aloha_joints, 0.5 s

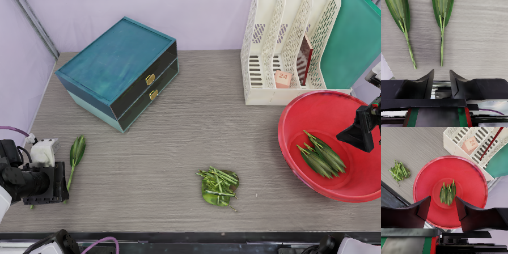R joints -32 77 72 -66 -44 -63, 280 -362 216, 56 48 -68, 64 -77 -1, 71. L joints 29 58 31 -44 9 24, 159 380 55, 35 1 -94, 5 -100 1, 40. Camera -7 4 707, 50 2 -86, 1 -100 -2
[0.501, 1.015, 0.547, -0.774, 0.155, 0.423, 0.46, -0.551, 1.350, 1.265, -1.152, -0.776, -1.101, 0.82]

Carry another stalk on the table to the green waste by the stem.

[0.513, 1.008, 0.552, -0.726, 0.194, 0.452, 0.46, -0.551, 1.350, 1.265, -1.152, -0.776, -1.101, 0.83]
